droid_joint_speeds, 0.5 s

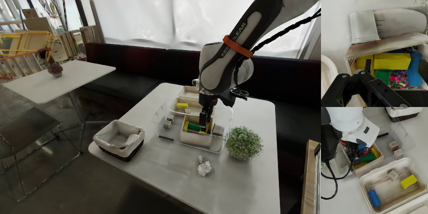R joints -1 17 -5 -138 10 152 -26, 477 -42 68, -5 6 -100, -20 98 7, 73. Camera 270 473 542, 56 -61 -56, -77 -64 -7

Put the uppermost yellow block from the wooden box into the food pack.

[-0.01, 0.06, 0.02, -0.01, 0.02, 0.06, -0.02, 0.18]
